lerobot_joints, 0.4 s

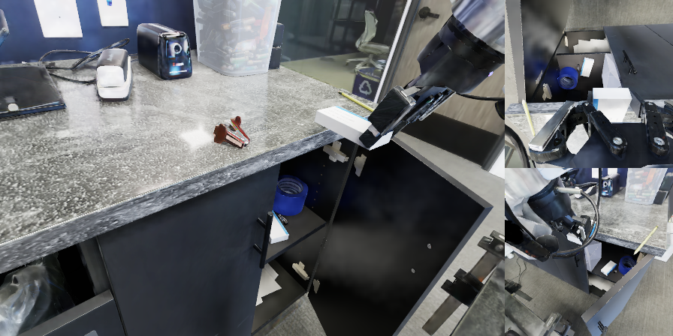R joints -29 19 14 -143 -40 185 22, 547 -53 424, 39 3 -92, -4 100 2, 54. Camera 353 344 612, 64 -52 -56, -58 -81 9
{"j1.pos": -29.2, "j2.pos": 18.8, "j3.pos": 14.4, "j4.pos": -143.0, "j5.pos": -40.3, "j6.pos": 185.3, "j7.pos": 22.2, "grip.pos": 64}

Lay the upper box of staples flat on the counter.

{"j1.pos": -32.8, "j2.pos": 27.4, "j3.pos": 21.7, "j4.pos": -128.2, "j5.pos": -38.0, "j6.pos": 176.7, "j7.pos": 17.7, "grip.pos": 17}
